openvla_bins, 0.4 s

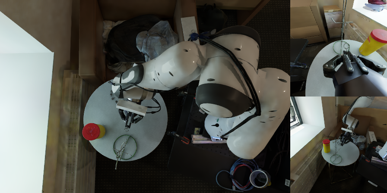R -89 151 948, -22 86 46, -96 -28 6, 15. Camera 1011, 0 -15 -99

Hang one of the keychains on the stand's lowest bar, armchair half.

124 141 134 127 128 131 0
